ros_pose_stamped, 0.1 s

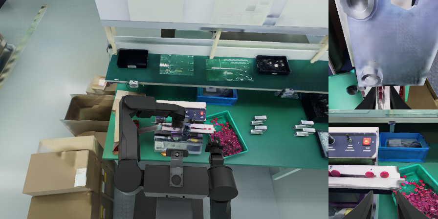R 334 -236 313, 96 3 -29, 2 -100 -1, 28. L 415 -4 289, -1 13 -99, -100 2 1, 16. Camera -180 45 1502, 51 2 -86, 6 -100 1
right_pose: {position: {x: 0.3342, y: -0.2362, z: 0.3130}, orientation: {x: -0.803, y: -0.007, z: -0.596, w: 0.011}}
right_gripper: {position: 0.0284}
left_pose: {position: {x: 0.4145, y: -0.0037, z: 0.2894}, orientation: {x: -0.698, y: 0.713, z: 0.048, w: 0.042}}
left_gripper: {position: 0.0161}

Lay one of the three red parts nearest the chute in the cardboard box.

right_pose: {position: {x: 0.3343, y: -0.2360, z: 0.3132}, orientation: {x: -0.803, y: -0.007, z: -0.596, w: 0.011}}
right_gripper: {position: 0.0293}
left_pose: {position: {x: 0.4163, y: -0.0008, z: 0.2834}, orientation: {x: -0.700, y: 0.711, z: 0.051, w: 0.045}}
left_gripper: {position: 0.0163}
